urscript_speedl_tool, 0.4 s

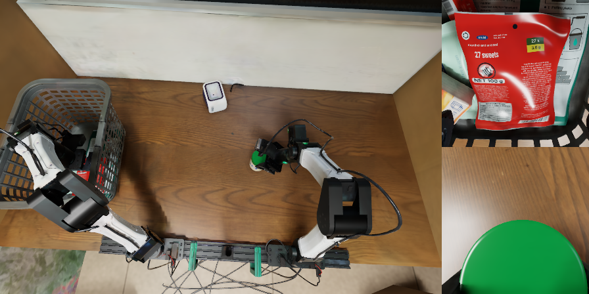R 177 843 315, -61 77 18, 30 1 95, 68. L -486 772 252, 0 100 0, 100 0 5, 97. Camera 908, 2 92 40, 100 -2 0

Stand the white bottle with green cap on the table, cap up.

speedl(in_tool([0.000, 0.000, 0.000, 0.00, 0.00, 0.00]), a=5) # right
rq_move(87) # right
speedl(in_tool([-0.001, 0.000, -0.002, 0.00, 0.01, 0.00]), a=5) # left
rq_move(0) # left
